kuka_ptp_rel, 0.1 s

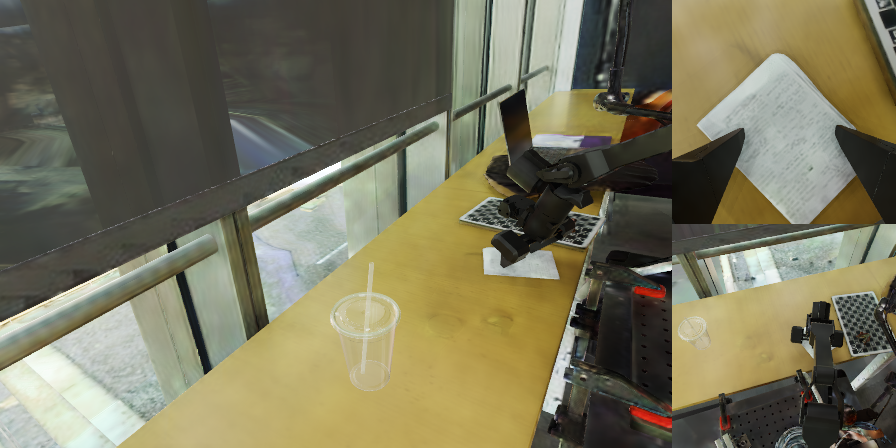R joints -23 137 105 -34 2 0, 506 -227 19, 37 -21 -90, -41 -91 4, 85. Camera 353 596 473, 56 -72 -41, -81 -58 -9

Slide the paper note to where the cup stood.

PTP_REL {A1 1.11, A2 -0.53, A3 -0.85, A4 1.14, A5 0.24, A6 0.22}
GRIP(85.9)
